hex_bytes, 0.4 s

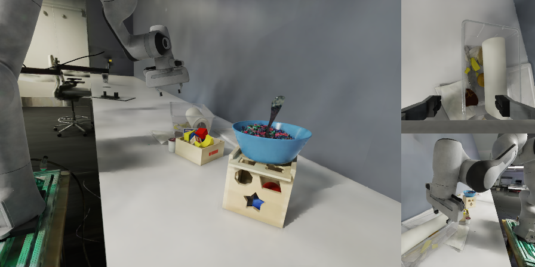R -135 139 1039, 21 98 3, 97 -21 13, 77. Camera 331, 2 30 95, 100 -8 0

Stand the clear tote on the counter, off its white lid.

8048008057FF80480A01A
